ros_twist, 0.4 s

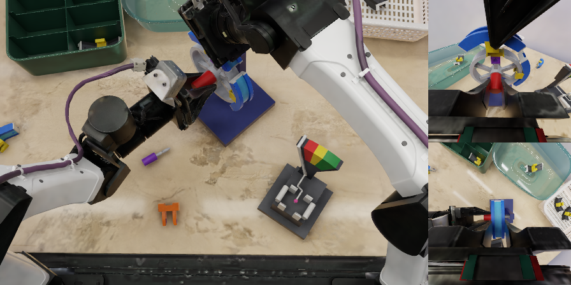R 375 6 249, 49 41 -77, 67 -74 4, 30. L 353 25 160, 67 -74 1, -74 -67 4, 24. Camera -2 -2 848, 33 1 -94, 1 -100 -1

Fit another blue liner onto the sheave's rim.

right_twist: {linear: {x: -0.002, y: 0.001, z: -0.002}, angular: {x: 0.02, y: 0.01, z: 0.01}}
right_gripper: {position: 0.016}
left_twist: {linear: {x: 0.000, y: 0.000, z: 0.000}, angular: {x: 0.00, y: 0.00, z: 0.00}}
left_gripper: {position: 0.009}
